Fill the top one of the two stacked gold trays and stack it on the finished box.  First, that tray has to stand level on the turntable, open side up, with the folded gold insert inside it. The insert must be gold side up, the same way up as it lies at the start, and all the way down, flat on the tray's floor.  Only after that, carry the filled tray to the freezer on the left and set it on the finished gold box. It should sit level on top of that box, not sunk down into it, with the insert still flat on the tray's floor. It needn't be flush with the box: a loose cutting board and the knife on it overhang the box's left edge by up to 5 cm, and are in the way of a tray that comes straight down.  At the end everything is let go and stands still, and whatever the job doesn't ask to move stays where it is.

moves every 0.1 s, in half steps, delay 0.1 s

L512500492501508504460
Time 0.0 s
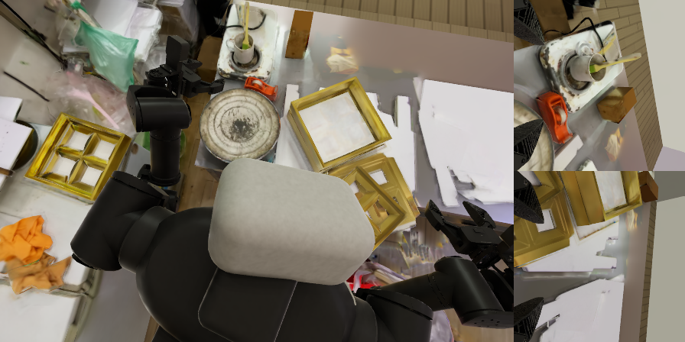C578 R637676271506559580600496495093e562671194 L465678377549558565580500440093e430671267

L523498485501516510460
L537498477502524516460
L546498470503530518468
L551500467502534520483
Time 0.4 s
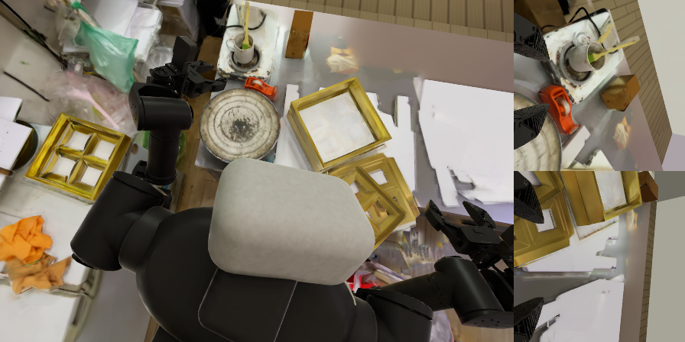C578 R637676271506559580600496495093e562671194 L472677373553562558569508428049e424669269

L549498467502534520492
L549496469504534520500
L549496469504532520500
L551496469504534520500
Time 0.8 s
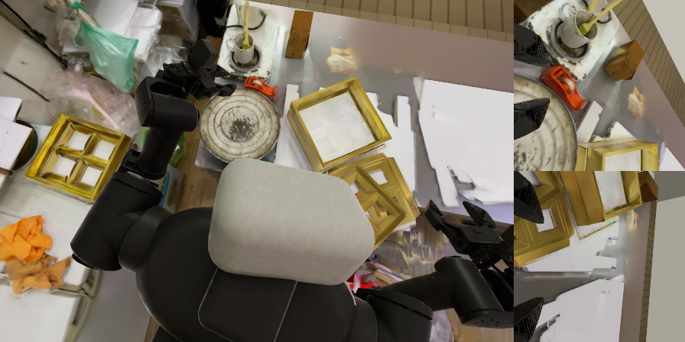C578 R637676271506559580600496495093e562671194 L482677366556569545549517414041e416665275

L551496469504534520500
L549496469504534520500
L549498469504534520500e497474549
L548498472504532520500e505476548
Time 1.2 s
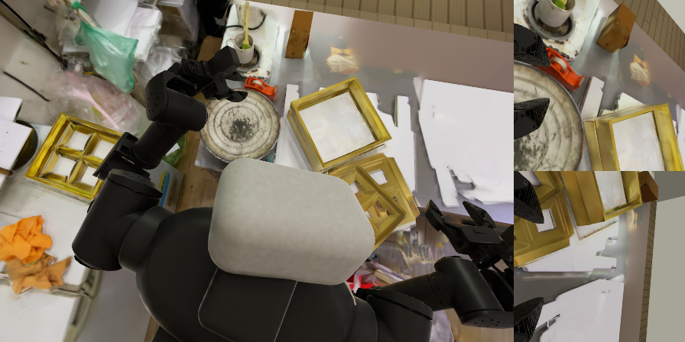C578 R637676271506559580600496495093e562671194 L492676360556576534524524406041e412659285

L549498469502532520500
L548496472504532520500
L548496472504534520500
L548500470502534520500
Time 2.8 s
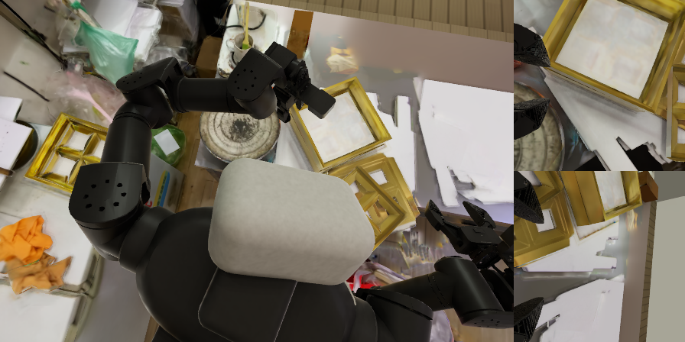C578 R637676271506559580600496495093e562671194 L530675335519598501427514433041e439628321

L547498474503530518500
L531496485503518512500e542452515
L523498487503514510500e532446516
L521494494503516510500
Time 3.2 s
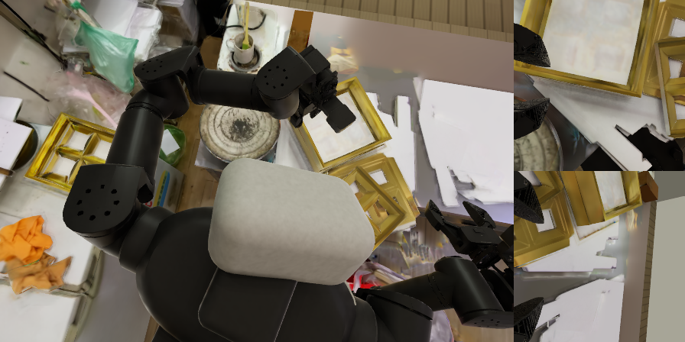C578 R637676271506559580600496495093e562671194 L537674330509600499416508446041e450622323

L523498487503516510500
L518498491502512508500
L514498492502508506500e521458507
L511498495501506504500e515452508
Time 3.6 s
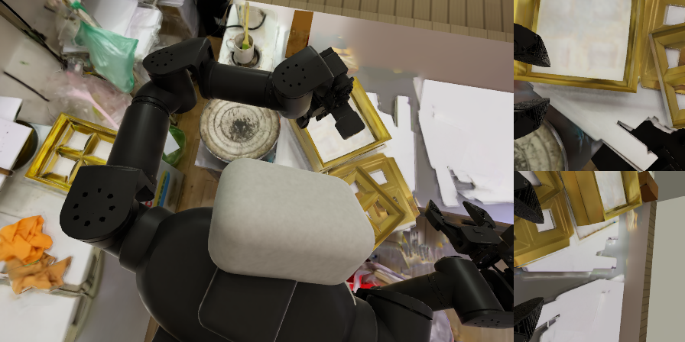C578 R637676271506559580600496495093e562671194 L541675327504600498411503454041e455616324

L509496502504508505500
L510500497502508506500
L510500493499508504500
L512498492501508504500e519464501
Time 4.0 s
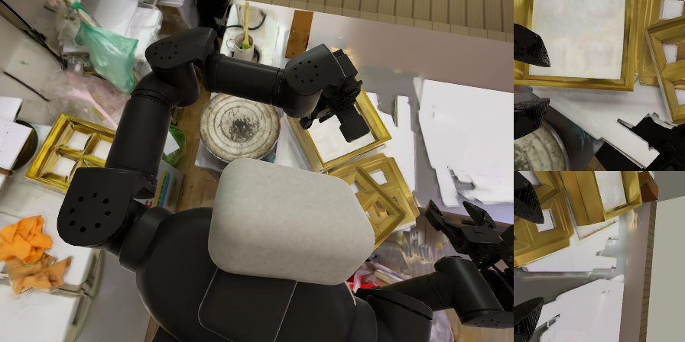C578 R637676271506559580600496495093e562671194 L543674327501600500409501458041e458611325

L508498498e513464502
L502496506
hold
hold
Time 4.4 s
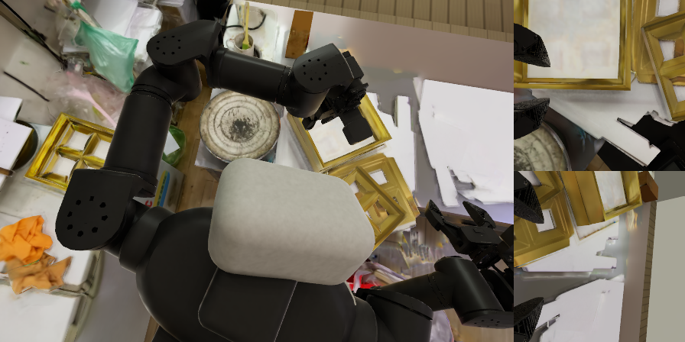C578 R637676271506559580600496495093e562671194 L544674326500600500408500461041e460607325

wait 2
L496530501
L494560502
L489552499
L489552499
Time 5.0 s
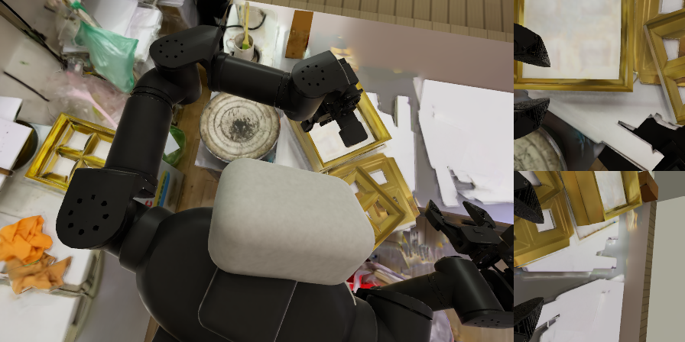C578 R637676271506559580600496495093e562671194 L543682326500600500408500461041e460610325

L493562504e497518497
L487574499e497524497
L490564501
L495556497
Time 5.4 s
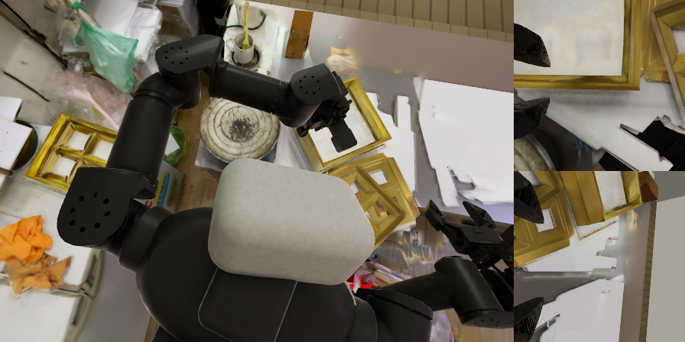C578 R637676271506559580600496495093e562671194 L543694327500600501408501460041e459614324

L497546497
L499530496
L499524498
L501524498
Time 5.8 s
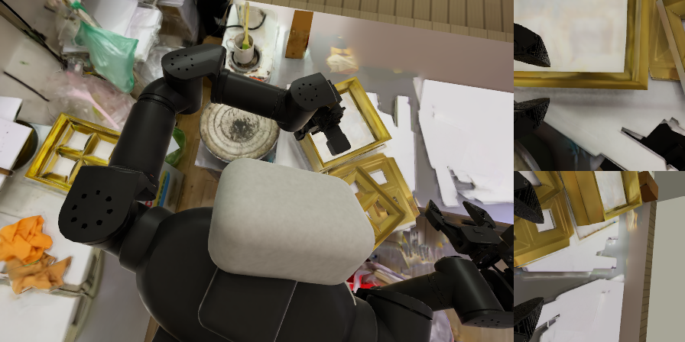C578 R637676271506559580600496495093e562671194 L542700327500600501408500460041e460618323

L499524496
L499518496
L499516498
L499516498
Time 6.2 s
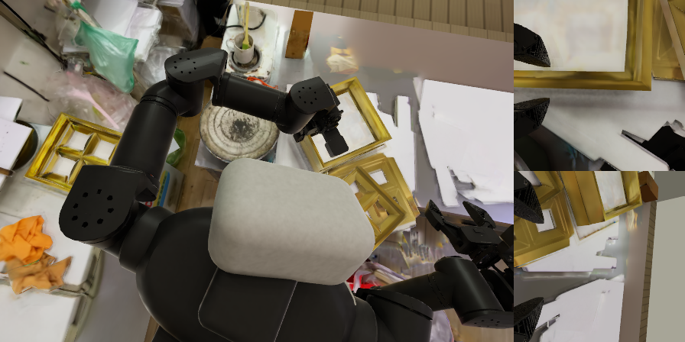C578 R637676271506559580600496495093e562671194 L542704327500600501408500460041e460620322

L499516498
L501516498
L501510498
L499506496
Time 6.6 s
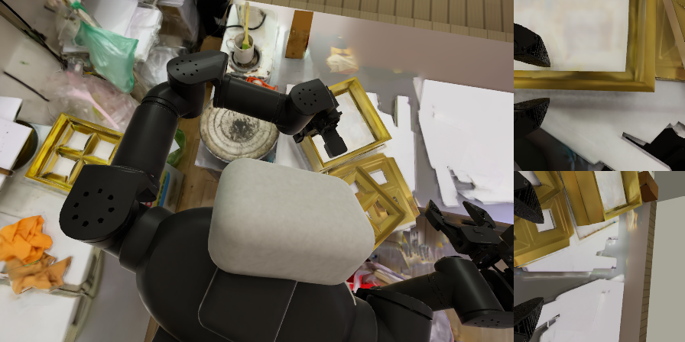C578 R637676271506559580600496495093e562671194 L543706327500600501408500460041e460621322

L499506496e497512497
L499506496
L498506494
L496506495
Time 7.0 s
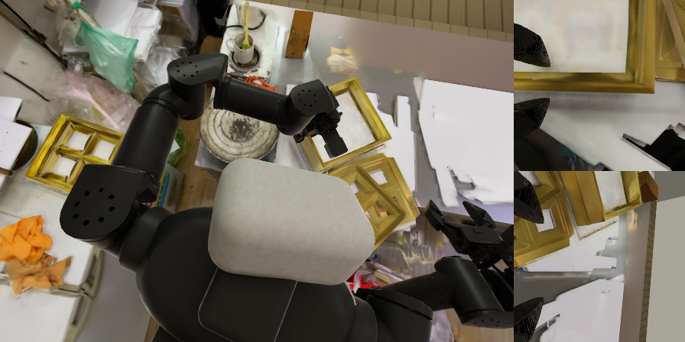C578 R637676271506559580600496495093e562671194 L543706327500600501408501460041e460621322

L497506497
L497506497
L497506497
L496506495
L496506495
L497506497
L497506497
L497506497
L496506495498498501460
L496506495498498501460
L492506494499500502468
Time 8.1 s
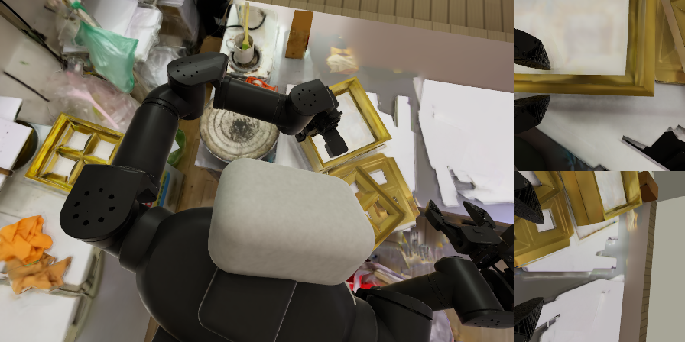C578 R637676271506559580600496495093e562671194 L544706327501600501408502460023e460621322

L492504494499500502486
L495502495499500502493
L495504495499500502493
L495504497499500502493
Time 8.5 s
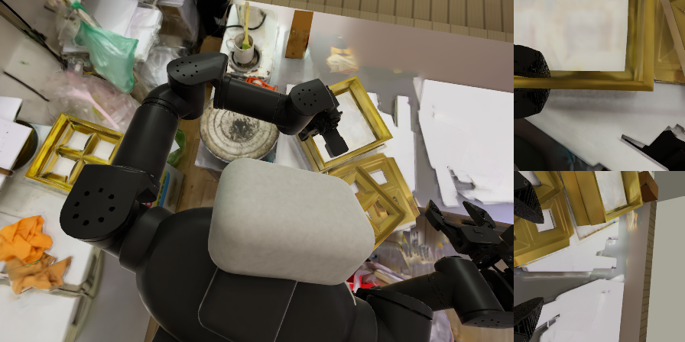C578 R637676271506559580600496495093e562671194 L543705327501600501408501460008e460621322

L495472497
L495440497
L503418503
L509410508
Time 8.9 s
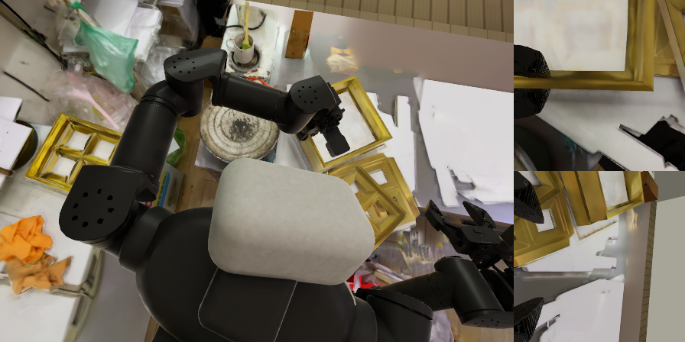C578 R637676271506559580600496495093e562671194 L541697326498600499409498460008e460618323

L507444504
L507476504
L502496501
L502496501
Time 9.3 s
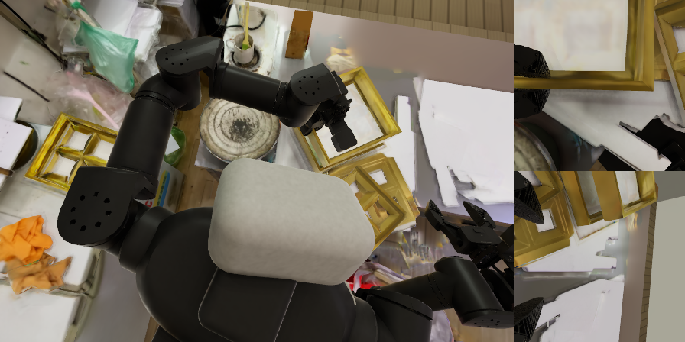C578 R637676271506559580600496495093e562671194 L542690326499600500408499460008e458614324

L502496501
L502496501
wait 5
L471500508500508500493
L442500514500518500493
L452500516500510500493
L454500513502510499493
L443500512502518499493
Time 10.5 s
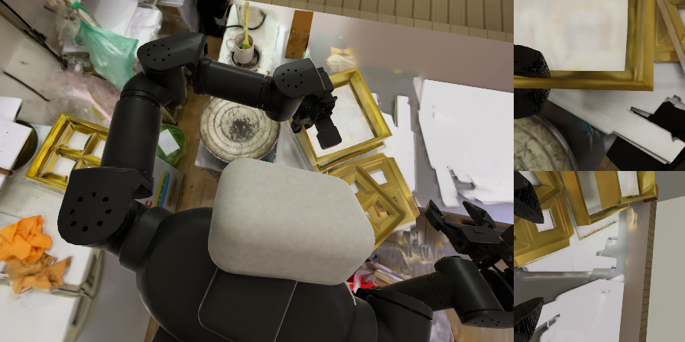C578 R637676271506559580600496495093e562671194 L534690328500600500405500468008e449613326

L426500519500520500493
L452500516500512500493
L454500515500510500493
L441498513500518500493
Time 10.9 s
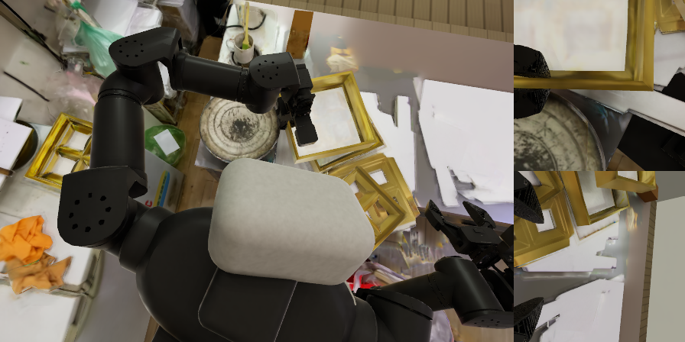C578 R637676271506559580600496495093e562671194 L522690331500600500402500481008e436611326

L425500521500518500493
L454500513500510500493
L454500513500510500493
L441498513500518500493
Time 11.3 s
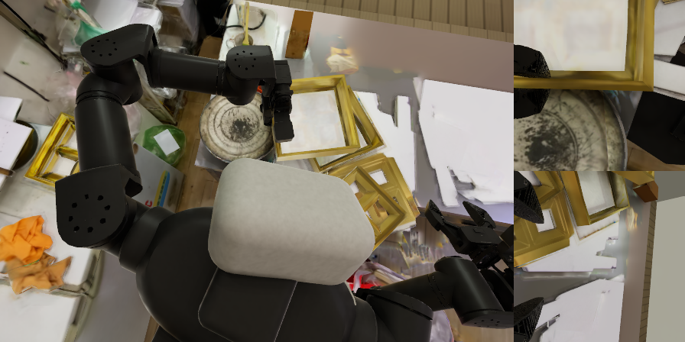C578 R637676271506559580600496495093e562671194 L511690333500600500400500492008e425609325

L425500521501518502493
L454500513500512500493
L456500513500512500493
L442500514500518500493
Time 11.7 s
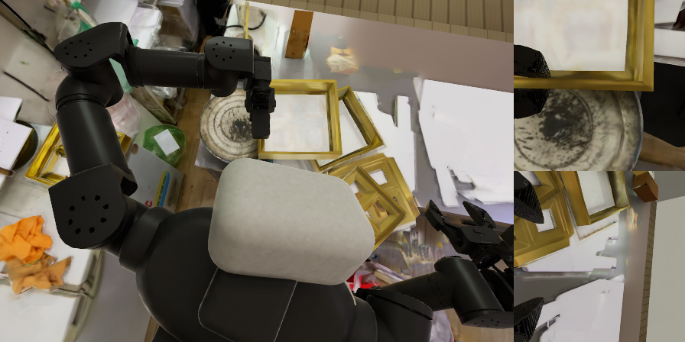C578 R637676271506559580600496495093e562671194 L500690336500600500400500504008e416607322

L427500521500516500493
L452500516500508500493
L452500516502510499493
L442500514500518500493
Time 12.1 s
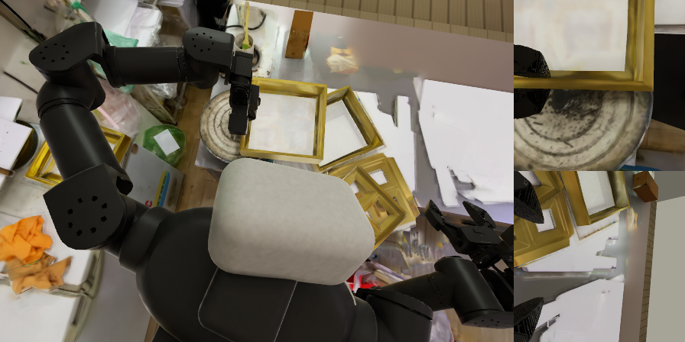C578 R637676271506559580600496495093e562671194 L489690339500600500401500515008e408606319

L424500519500518500493e456502475
L454500515500510500493e472506483
L454500513500508500493
L442500514500516500493
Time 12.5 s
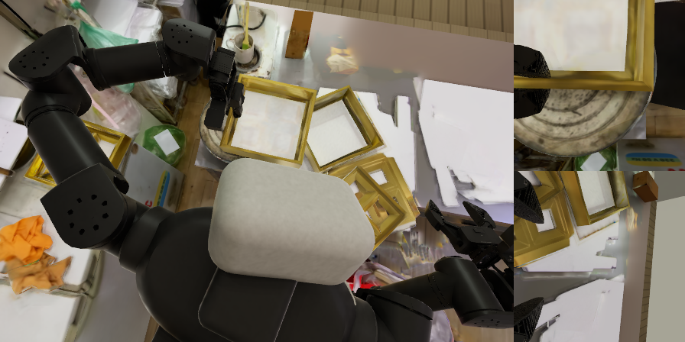C578 R637676271506559580600496495093e562671194 L478690341500600500403500524008e402606315

L429500520500516500493
L456498515500510500493
L463502510500508500493
L465508510499510498493
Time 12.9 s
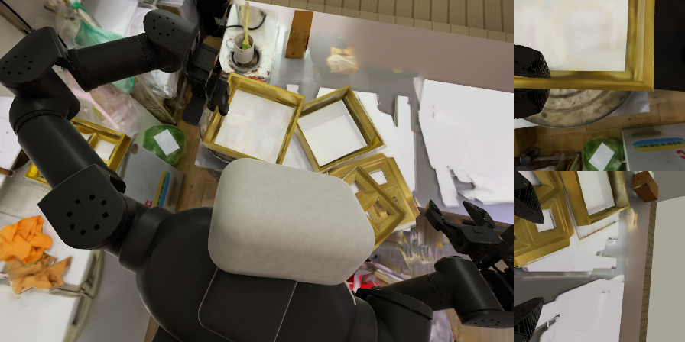C578 R637676271506559580600496495093e562671194 L467690344500600500407500536008e397605312

L460508511500508500493
L469506509500506500493
L485504504
L494510502
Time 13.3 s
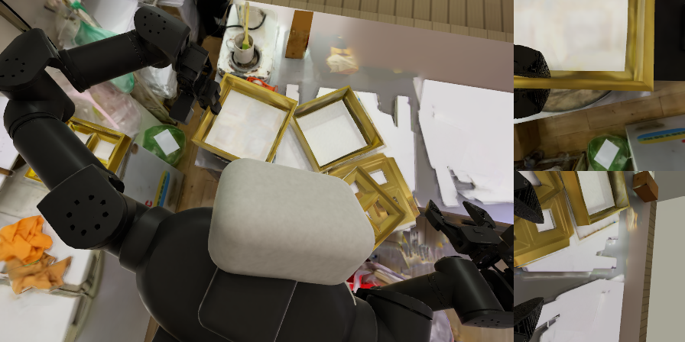C578 R637676271506559580600496495093e562671194 L461692346500600501408499540008e395604311

L500514500
L498516499
L499516498
L499516498
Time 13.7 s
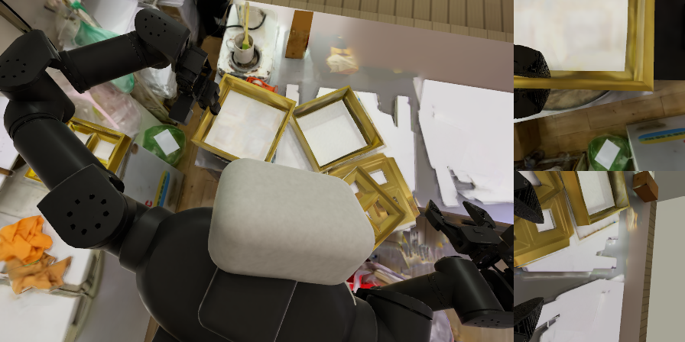C578 R637676271506559580600496495093e562671194 L460694346500600501408500540008e395605311

L499516498
L499516498
L501510498
L499506498
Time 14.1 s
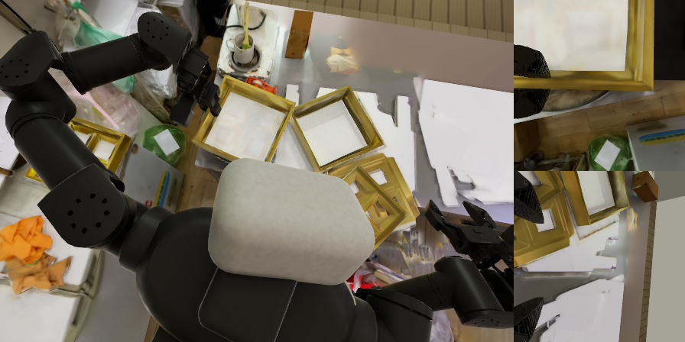C578 R637676271506559580600496495093e562671194 L460696346500600501408500540008e395605311

L499506496
L499506496
L499506496
L499506496
L499506496
L499506496
L499506496
L499506496
L499506496
L499506496
L499506496
L499506496498500501529
L499506496498500501529
L498506494498502501524
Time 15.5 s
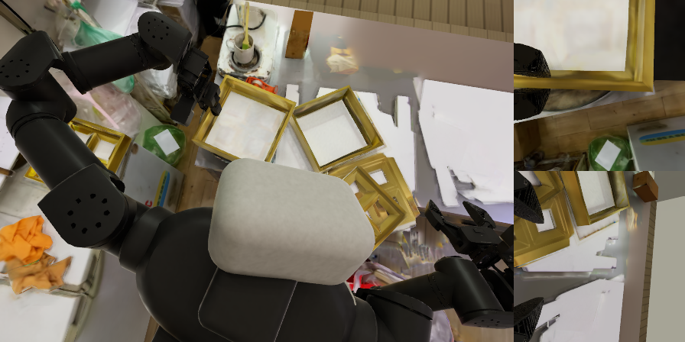C578 R637676271506559580600496495093e562671194 L460696347500600501408500540018e396605311

L500506494498502501511
L500504494
L502504493
L500504494
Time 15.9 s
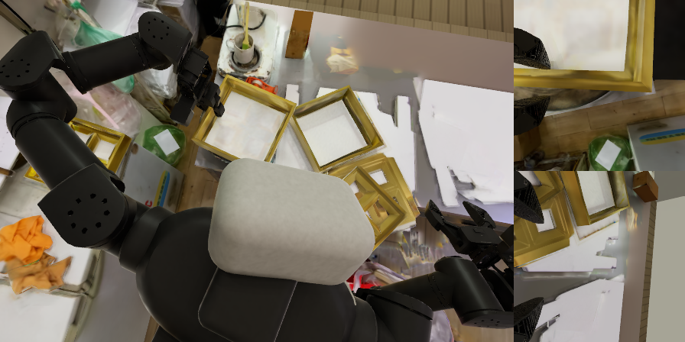C578 R637676271506559580600496495093e562671194 L460696347500600501408500540035e396605311

L500504494
L500478494
L500450494
L501418504
L502400508
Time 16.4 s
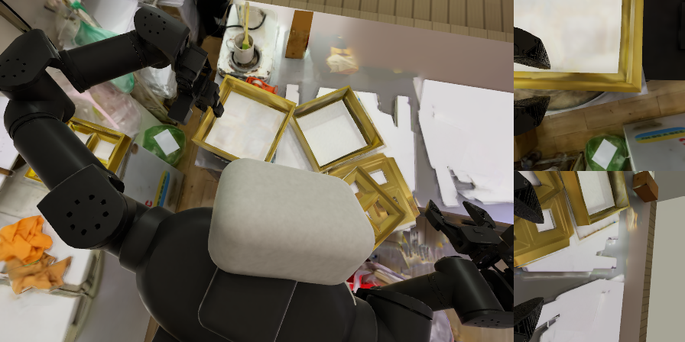C578 R637676271506559580600496495093e562671194 L460688345499600499409500540035e395603310

L503394510
L503394510
L500408508
L502422508
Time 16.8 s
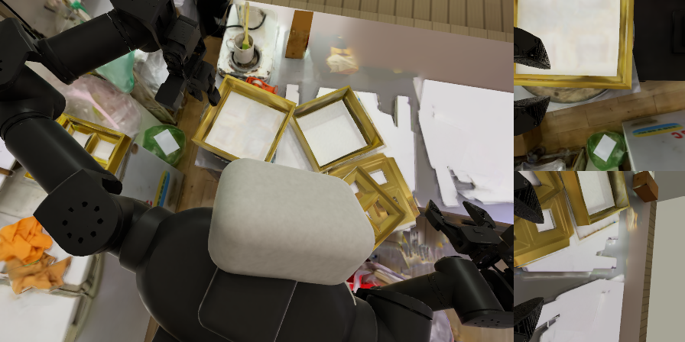C578 R637676271506559580600496495093e562671194 L460668345500600499409500540035e394599310

L502458506
L502484506
L499496502
hold
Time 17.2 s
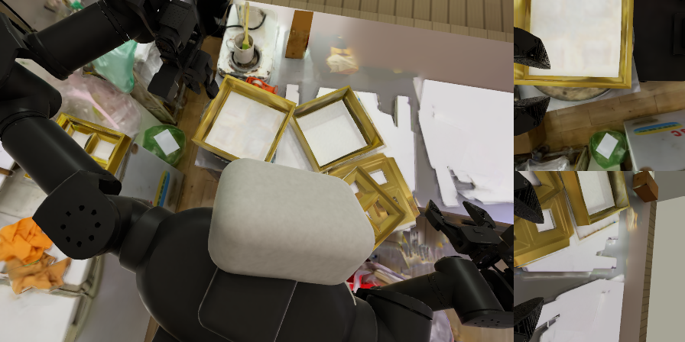C578 R638677271507559580600496495093e562670193 L460663346500600500409500541035e394597310

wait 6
R501500498499500498500e501500498
R507502490493496491500e506496486
R517504479486492481500e513492471
R527504470480488473500e519486457
R529506463474484466500e524480445
R530506458468478459500e529472435
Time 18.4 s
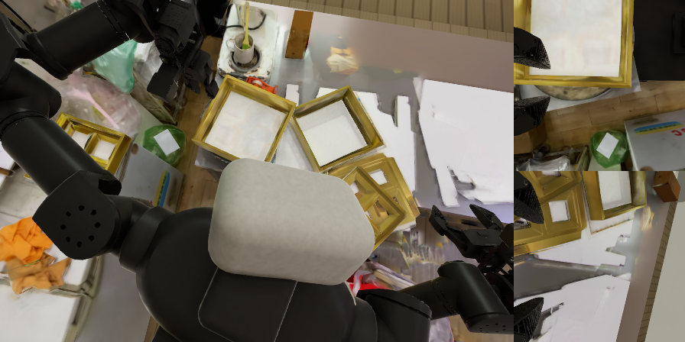C578 R642676266512567573597477505093e566668186 L460663346500600500409500541035e394597310

R528504459462470455500e534464428
R523502464459464451500e539456426
R517504470459458451500e539448426
R504506478457450452500e542440428
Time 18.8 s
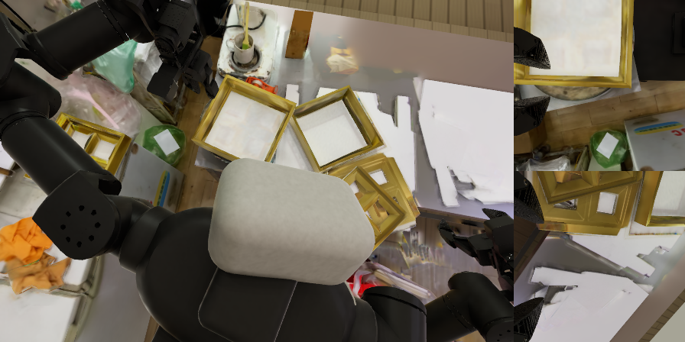C578 R647676259522579557579451538093e573659172 L460663346500600500409500541035e394597310

R494512485455444452500e547432432
R479520491454440457500e550426440
R463530494454434463500e550422448
R448538494456430469500e551420459
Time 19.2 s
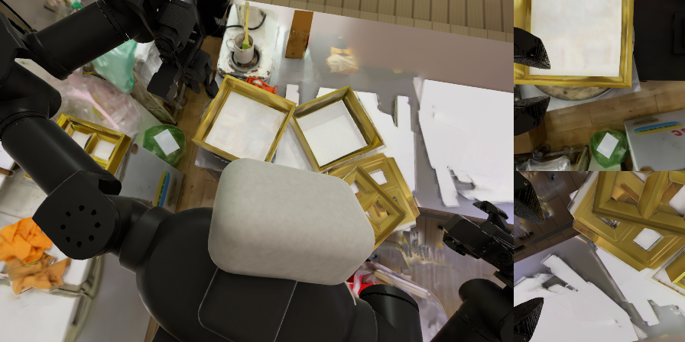C578 R643679258527587542535450580093e583645160 L460663346500600500409500541035e394597310

R437548489457428475500e549420469
R428556481459428480500e548422480
R421560472461428486500e547428489
R419560463462432492500e544434500
